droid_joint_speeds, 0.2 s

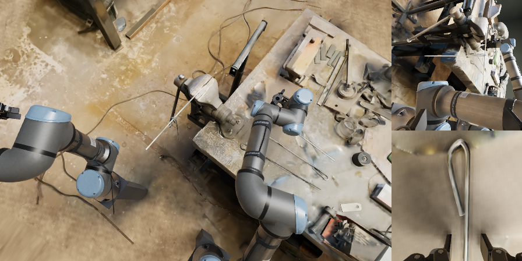R joints -76 -137 -63 -70 90 289, 785 -249 14, 0 0 -100, 100 -9 0, 37. L joints 20 -95 -76 -158 78 86, 91 613 390, 48 -72 -50, 23 -45 86, 88. Camera 195 -110 1311, 22 15 -96, 56 -83 0

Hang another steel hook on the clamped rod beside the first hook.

[0.00, 0.00, 0.00, 0.00, 0.00, 0.00, 0.62, 0.00, 0.00, 0.00, 0.00, 0.00, 0.00, 0.00]
